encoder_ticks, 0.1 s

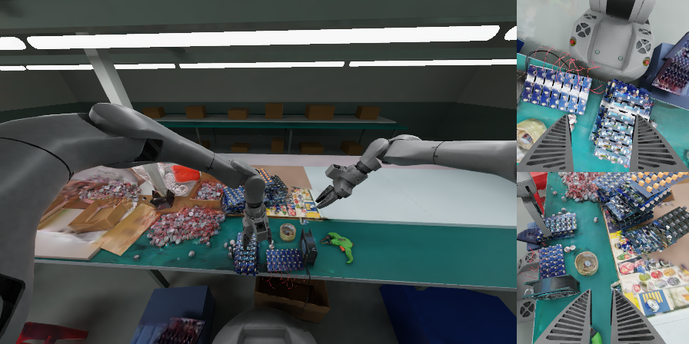R joints 47 -65 -115 -82 43 -15 60, 565 -272 210, 11 46 -88, 97 -23 0, 32. L joints -50 23 129 -99 -7 -5 -54, 415 32 106, -7 -3 -100, -26 96 -1, 106. Base. Camera 48 24 726, 84 0 -54, 0 -100 -1
2586,1305,736,1111,2533,1878,2726,32,1475,2305,3516,918,1971,1991,1438,106,0,0,2048

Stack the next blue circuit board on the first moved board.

2586,1305,736,1111,2533,1878,2726,32,1457,2324,3537,919,2041,1889,1450,108,0,0,2048
